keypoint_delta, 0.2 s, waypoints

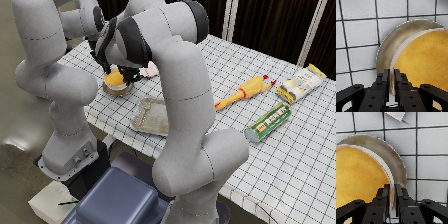R -167 1020 1040, -22 97 9, 77 23 -59, 7. L -259 1020 1109, 16 97 -19, 78 -24 -58, 6. Camera 1085, 0 76 65, 100 0 0

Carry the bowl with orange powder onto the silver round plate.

R501503501488496510511503492 L498500502516496492492504510
